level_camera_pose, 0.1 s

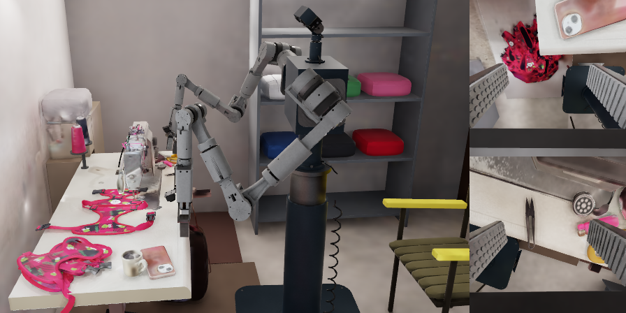R -284 749 2115, -15 98 -15, -40 8 91, 81. L -140 669 1241, -3 100 1, -5 -1 100, 81. Base. Camera 846, 0 34 94, 100 0 0
R429687779485598485460508591081 L465667560497600501495499600081 B500500500

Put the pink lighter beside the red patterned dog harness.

R426693782478595477448509585081
